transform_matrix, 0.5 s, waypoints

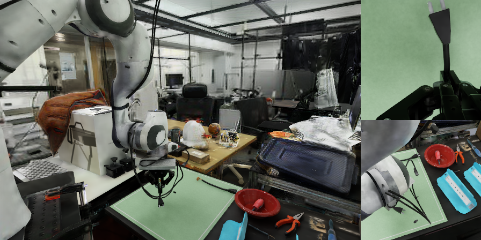R 484 117 72, 1 0 -100, -81 59 -1, 7. Camera 146 -540 552, 55 80 -23, 82 -57 -2
matrix: -0.592 -0.806 0.005 0.484 -0.806 0.592 -0.001 0.117 -0.002 -0.005 -1.000 0.072; gripper: 0.007

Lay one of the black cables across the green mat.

matrix: -0.150 -0.989 0.000 0.526 -0.989 0.150 -0.001 0.100 0.001 -0.001 -1.000 0.052; gripper: 0.000
